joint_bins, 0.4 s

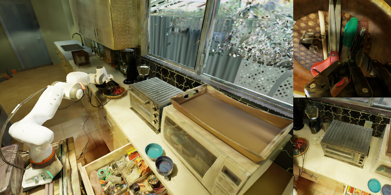R joints 43 53 6 -60 -6 133 6, 587 627 41, 22 24 -95, -69 73 3, 22. Camera 301 -810 822, 40 76 -52, 89 -46 0

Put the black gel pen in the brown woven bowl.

128 128 128 127 126 129 129 60
